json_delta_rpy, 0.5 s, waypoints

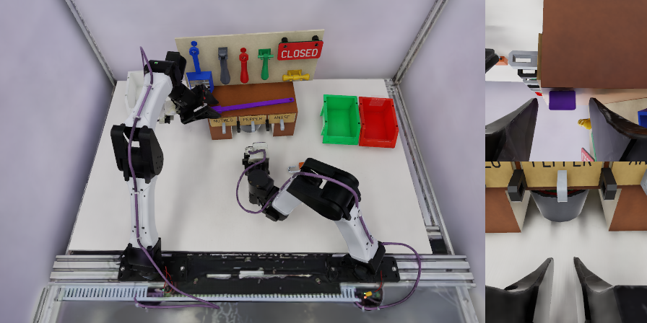R 365 3 68, 100 5 -5, 5 -100 0, 22. L 479 133 155, 9 -48 -87, 98 18 0, 51. Camera -166 14 957, 49 3 -87, 1 -100 -3

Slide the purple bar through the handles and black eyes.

{"right": {"position": {"x": 0.0, "y": 0.0, "z": 0.1}, "rotation": {"roll": 0.2, "pitch": 0.2, "yaw": 0.5}, "grip": 0.25}, "left": {"position": {"x": 0.0, "y": 0.0, "z": 6.0}, "rotation": {"roll": 0.0, "pitch": 0.2, "yaw": 0.0}, "grip": 0.09}}
